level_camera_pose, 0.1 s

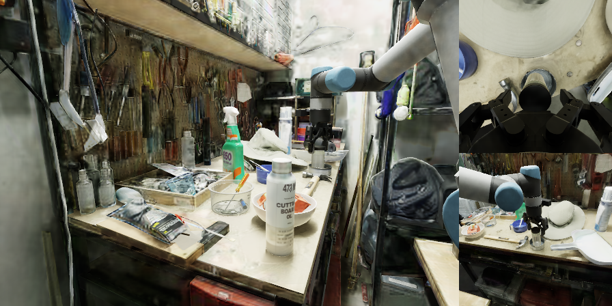R 337 164 902, 0 100 0, 79 0 61, 85. Camera 257, 0 18 98, 100 2 0
R584541475500600500579500561085

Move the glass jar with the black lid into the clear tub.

R584541475500600500579500561081
